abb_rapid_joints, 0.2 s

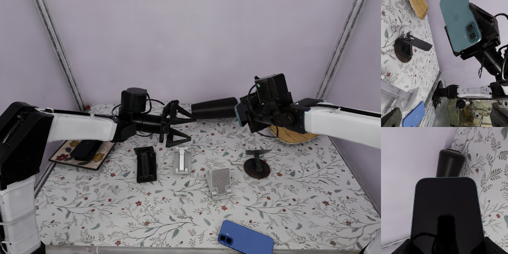R joints 33 97 76 -12 15 87, 441 -166 220, 82 21 -53, -44 -35 -83, 72. L joints -30 112 73 19 57 -64, 359 24 208, 1 -98 -18, -18 -18 97, 94. Camera -172 1 668, 76 3 -65, 3 -100 -1
T_ROB_R: MoveAbsJ [32.9,97.3,75.7,-12.5,15.3,87.4], vmax, fine, tool0;
T_ROB_R: g_MoveTo 71.7;
T_ROB_L: MoveAbsJ [-30.1,112.2,73.2,19.0,56.8,-63.6], vmax, fine, tool0;
T_ROB_L: g_MoveTo 93.9;

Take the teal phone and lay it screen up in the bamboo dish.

T_ROB_R: MoveAbsJ [28.0,103.6,83.6,-23.9,17.0,83.1], vmax, fine, tool0;
T_ROB_R: g_MoveTo 31.1;
T_ROB_L: MoveAbsJ [-32.5,111.0,76.1,4.4,59.9,-46.5], vmax, fine, tool0;
T_ROB_L: g_MoveTo 94.6;
